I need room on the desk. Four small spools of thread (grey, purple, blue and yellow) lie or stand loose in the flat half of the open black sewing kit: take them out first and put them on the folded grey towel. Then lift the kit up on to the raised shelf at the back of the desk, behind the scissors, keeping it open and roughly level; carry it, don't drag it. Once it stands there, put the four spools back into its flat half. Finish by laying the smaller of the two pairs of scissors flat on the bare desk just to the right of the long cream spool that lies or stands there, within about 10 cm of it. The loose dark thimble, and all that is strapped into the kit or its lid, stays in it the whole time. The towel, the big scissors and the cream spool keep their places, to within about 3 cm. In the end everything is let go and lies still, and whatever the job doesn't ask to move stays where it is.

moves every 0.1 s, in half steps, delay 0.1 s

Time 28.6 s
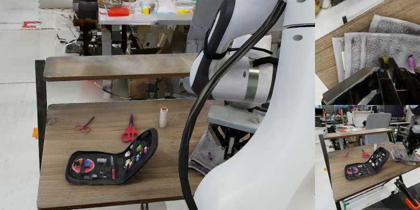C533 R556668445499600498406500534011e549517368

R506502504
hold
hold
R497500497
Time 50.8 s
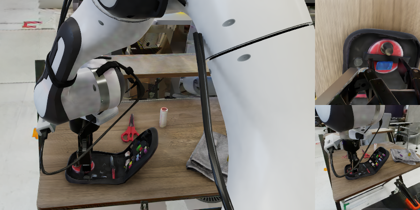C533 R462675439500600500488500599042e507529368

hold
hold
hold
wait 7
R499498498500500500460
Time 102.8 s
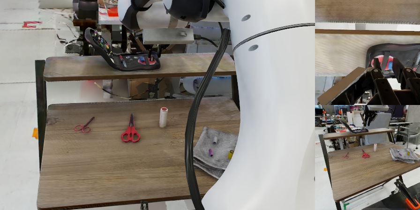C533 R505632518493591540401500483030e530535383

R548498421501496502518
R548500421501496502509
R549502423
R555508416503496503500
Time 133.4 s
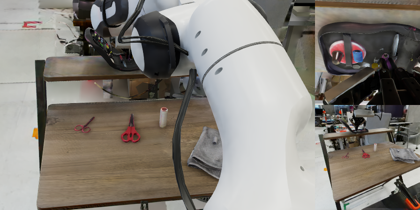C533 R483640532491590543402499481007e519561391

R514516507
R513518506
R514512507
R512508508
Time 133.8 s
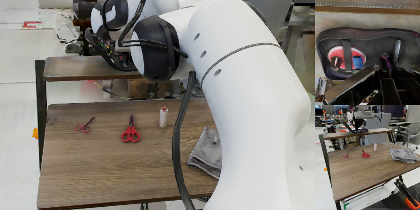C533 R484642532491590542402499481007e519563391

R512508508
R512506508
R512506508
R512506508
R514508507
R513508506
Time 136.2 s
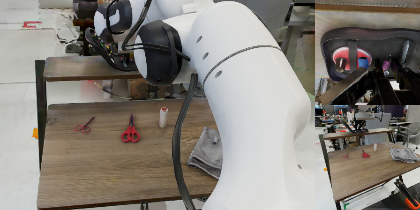C533 R486644533492590543402500481022e521565392

R501452476
R508436465
R514426454
R527432442500504500500
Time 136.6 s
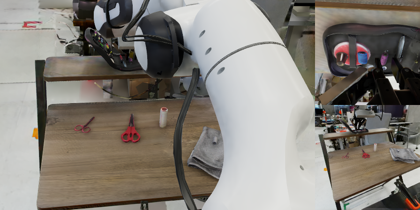C533 R486639532491590542402499481022e521560391

R538444433499506498500
R552464426499508498500
R567478420499512498500
R578492415499514498500
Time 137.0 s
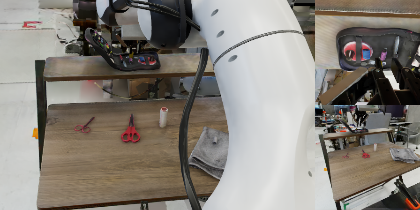C533 R489632525492591540402499482022e522546386

R586498412500516500500
R589498409500518500500
R587502410501520502522
R587504410501522502522
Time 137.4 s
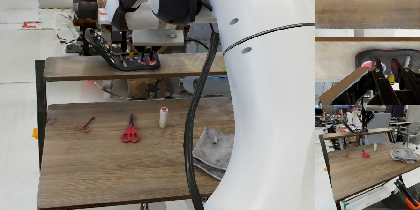C533 R499633515495593537401500486023e525535381

R585506410501522502519
R584510413501522502510
R581512416503522503500
R580514419503522503500
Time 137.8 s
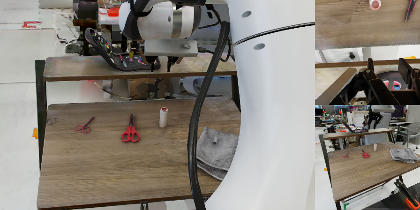C533 R510636503498594534400500493044e527527376

R560504440505518502500
R560504440505518502500
R563506441505518502500
R570510433505520502500
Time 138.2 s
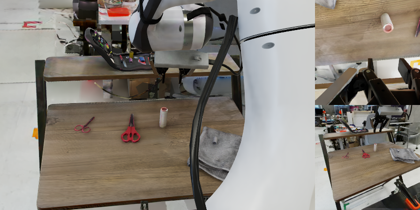C533 R518640494500595532400500498044e529522372

R559504449505518502500
R560504446505518502500
R564506445505520502500
R572510437505520502500
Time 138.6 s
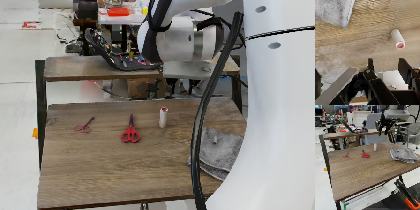C533 R525644486502595530400501503044e531519370

R558502451506518504500
R561504448506518504500
R562504445506520504500
R570508438505520502500
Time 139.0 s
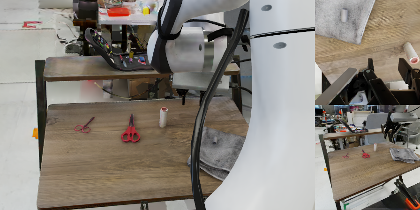C533 R533648478504596528400501508044e533517368

R556502452508518503500
R558502451508518503500
R561504448506520504500
R554500457507518502500
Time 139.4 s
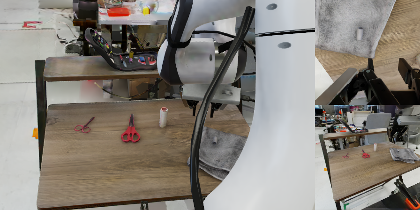C533 R540652470505596526401502513044e535516367

R554508462507518502500
R550516467507518502500
R542530481508516503500
R535540497510514503500
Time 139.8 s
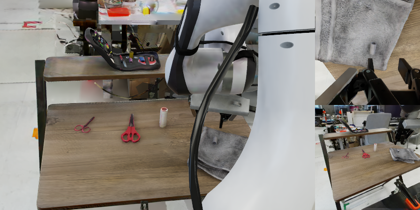C533 R546656463506597524402502517044e536515366

R527532509510510503500
R521536520511508500500
R517534526511508500500
R515530533511506500500
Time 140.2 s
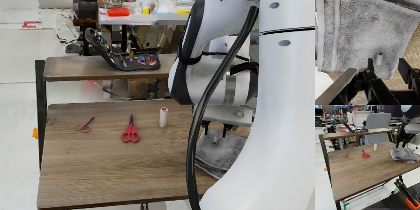C533 R548662461506597524402501520044e537517369

R514524535511506500500
R518522534511506500500
R519518531511508500500
R518518529511508500500
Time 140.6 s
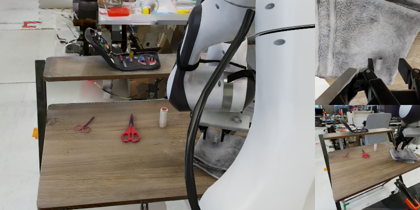C533 R547666462506597524402501520044e537520372

R517516528509506501500
R517516528509506501500
R519514527511506500500
R519508527511506500500
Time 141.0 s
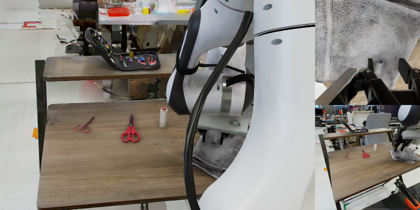C533 R547669463506597524402501520044e537522374

R518502525511506500500
R518498523511506500500
R518496523511506500500
R518496523511506500500
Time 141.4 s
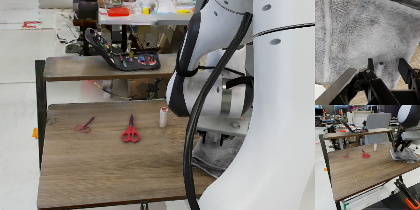C533 R548670464506597524402501520044e537523375

R516498518508504499500
R511500513
R505500507
hold
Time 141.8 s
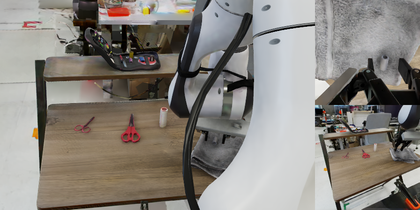C533 R550670466506596528403500522044e538524375

hold
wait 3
R501504497
R501510497
R501510497500500500460
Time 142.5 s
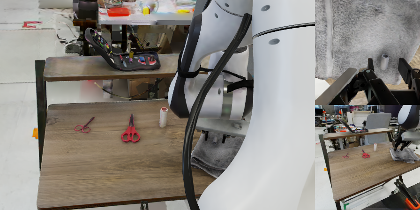C533 R550670466507596528402500522044e538524376

R499508498500500500460
R500506500500500500460
R500502500500500500469
R498502501500500500479
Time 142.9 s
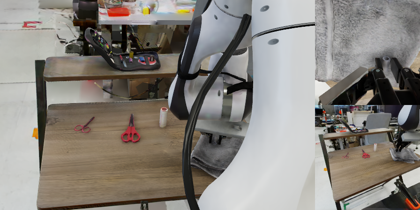C533 R550671466507596528402500522017e538525376

R498500501500500500488
R498500501500500500490
R498502501500500500490
R500502500500500500490
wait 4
R498476501
R498454501
R494432502
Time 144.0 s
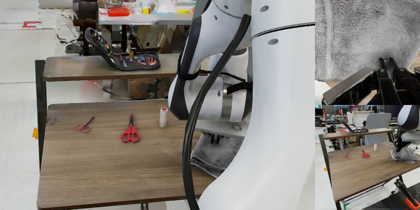C533 R550671467507596528402500522011e538525376

R492414501
R479412502
R468414502494498502490
R455428511492494501490
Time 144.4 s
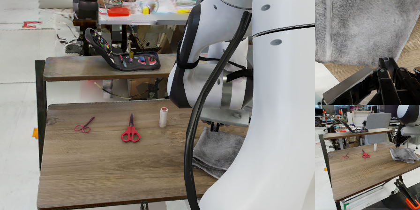C533 R548662470507595531402500521011e536521373

R447438519492492501490
R441448530492490501490
R439452537493490498490
R438454540493490498490
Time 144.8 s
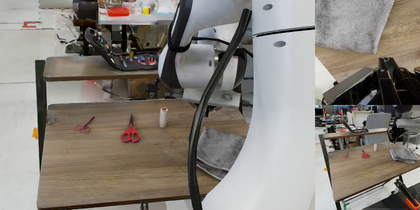C533 R540653476504595531401499516011e534518369

R435456543493488498490
R437458547493490498490
R436462549493490498490
R458476536492494497490
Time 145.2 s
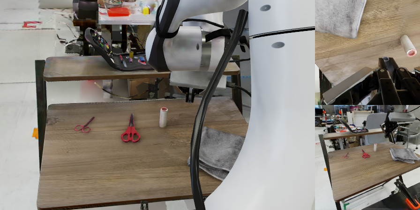C533 R528645484501595531400498508011e532519369

R458480536494492496490
R456480541494492496490
R446474547494490496490
R458480536494492496490
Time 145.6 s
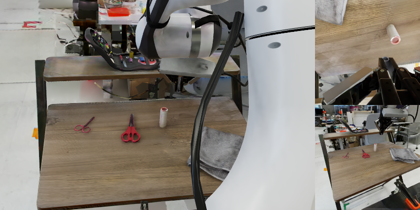C533 R521642490499595531400498504011e530520371

R455476539494492496490
R455476544493492494490
R447470551493490494490
R462478539493492494490
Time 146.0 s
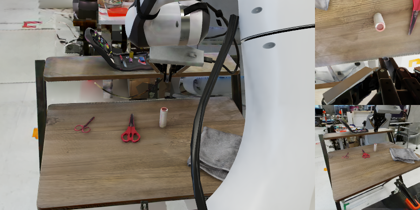C533 R513638496498595531400498499011e529523373

R459480544494490496490
R456480547493490494490
R449476557493488494490
R464482544495490493490
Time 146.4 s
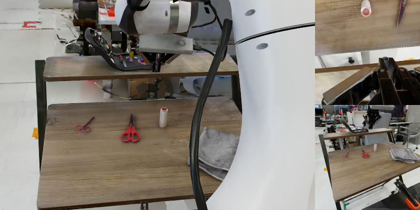C533 R504634502496595531400498494011e527527375

R462486551496490495490
R463490558495490493490
R465492557495490493490
R465496563495490493490
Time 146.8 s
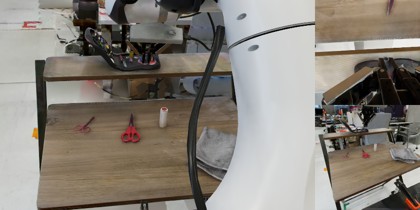C533 R497631509494595530401498489011e525532379

R469504568495490493490
R472516571496490495490
R477526573498490494490
R491524558498494494490
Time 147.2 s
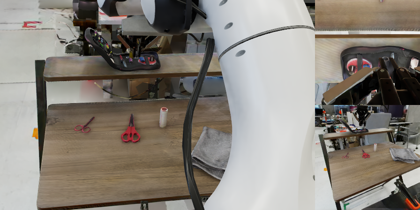C533 R490631517493595529401498484011e523542385

R499532546498496494490
R503534535498498494490
R505532528
R507526523
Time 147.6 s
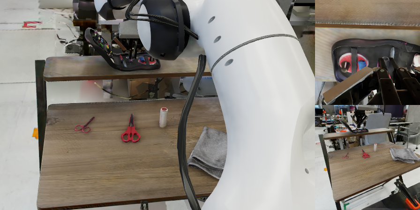C533 R487636523492595529402498481011e522554389

R510522515
R512518508
R514516503496500495490
R514516499496500495490
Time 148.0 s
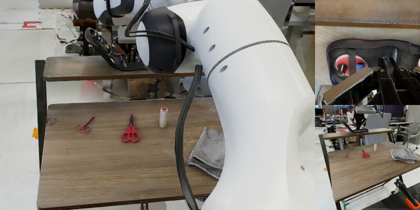C533 R486640525492595530402498481011e522561391

R516516498496500495490
R516514498498500494490
R514508499
R515502500
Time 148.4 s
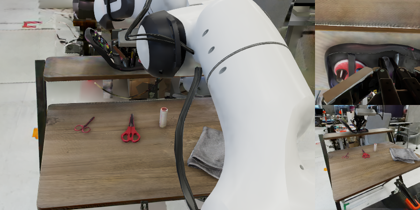C533 R486643525492595529402498481011e522562391

R513498501
R513498501
R513498501
R511498500
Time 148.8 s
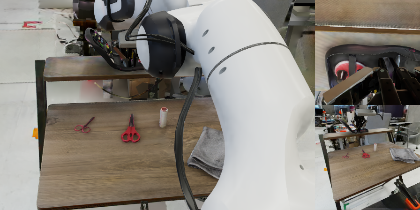C533 R487643525493596529402499480011e522562392

R508498499
R504498499
hold
hold
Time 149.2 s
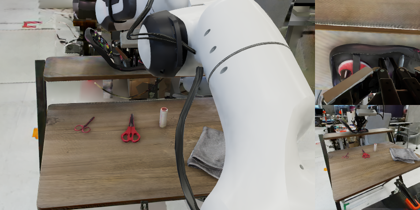C533 R488643525494596529402500480011e522562392

hold
hold
hold
hold
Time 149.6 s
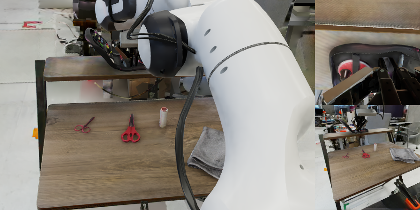C533 R488643525494596529402500480011e522562392

hold
hold
hold
R500500500500500500514
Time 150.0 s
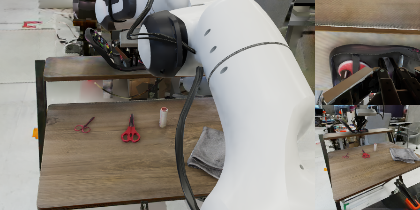C533 R488643525494596528402500481011e522562392

R500500500500500500513
R500500500500500500513
hold
hold
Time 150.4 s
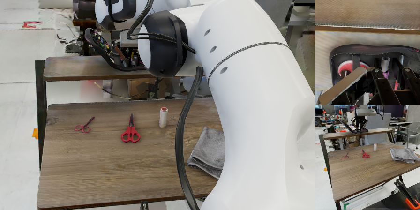C533 R488643525494596528402500481024e522562392

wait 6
R502478493
R503456486
R504438473
R509428458
R513438435493506498500
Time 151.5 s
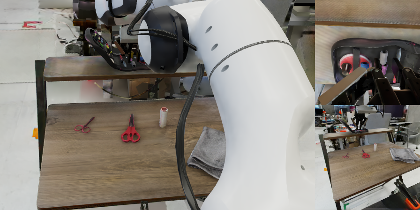C533 R488638525494595530402500481024e522559391

R516452416491512499500
R519472402489516500500
R524488392488518498500
R521500391488518498500
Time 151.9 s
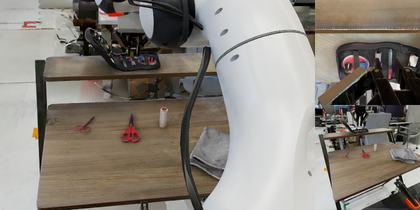C533 R488631516495597525401498487024e522545386

R517508392491520499500
R505516399494520500508
R495524405494520500508
R478532418494520500505
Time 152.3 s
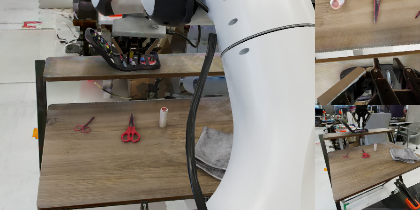C533 R488633503497598519400498497032e521536381

R469538433496518500500
R457544452496520500500
R452548465496520500500
R444554477496522500500
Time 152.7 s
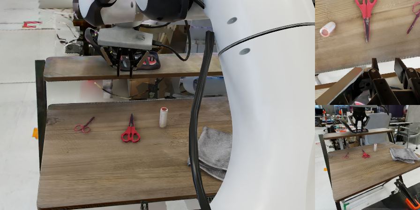C533 R482638495499599514400498505032e519534379

R440564483494524500500
R434570492491524499500
R453552501494518500500
R450552505494518500500
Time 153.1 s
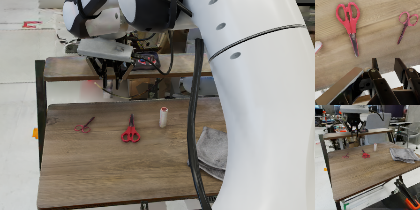C533 R473646490500599510401498516032e514539379

R446554504492520501500
R439558503490522502500
R446550504493516503500
R448550505493514503500
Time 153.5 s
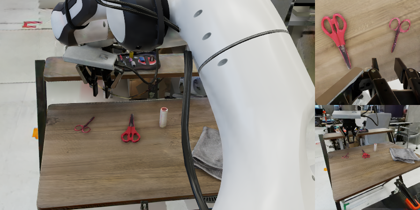C533 R466653489501600506403500525032e510546382

R457546506494514502500
R462542507495514504500
R466536507495512504500
R472534507495510504500
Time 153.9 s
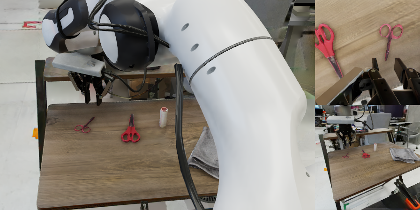C533 R460658488502600503405501531032e508554384

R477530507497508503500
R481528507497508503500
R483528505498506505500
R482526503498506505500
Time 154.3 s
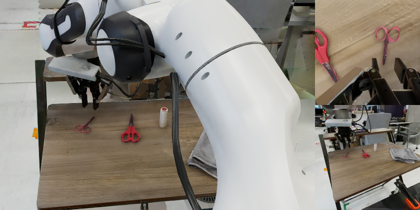C533 R458662489502600501406502534032e507560385

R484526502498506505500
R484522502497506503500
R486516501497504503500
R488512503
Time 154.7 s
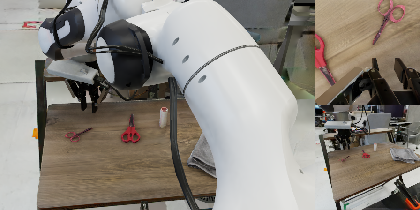C533 R457665489502600500407502536032e506563385

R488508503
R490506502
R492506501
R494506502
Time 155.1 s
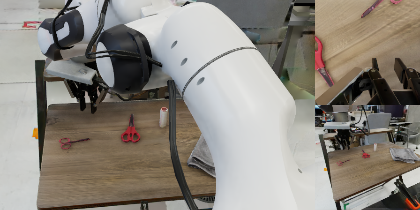C533 R456665489501600500407501537032e506565386

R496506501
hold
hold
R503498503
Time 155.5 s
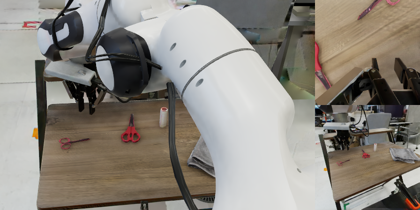C533 R455666489500600499407501538032e506566386

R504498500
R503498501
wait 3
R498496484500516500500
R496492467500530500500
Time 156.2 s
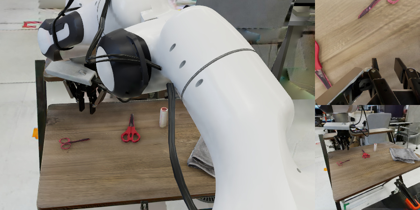C533 R455666489500600499408501538032e506566386

R492488452500544500500
R491482439502552499500
R491478433502556499500
R495474429502558499500
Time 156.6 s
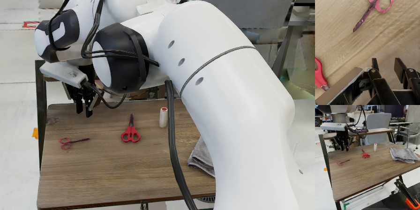C533 R453666485500600498417501555032e504562384

R498476425502558499500
R503478426502558499500
R506482439502542499500
R508486443502538499500
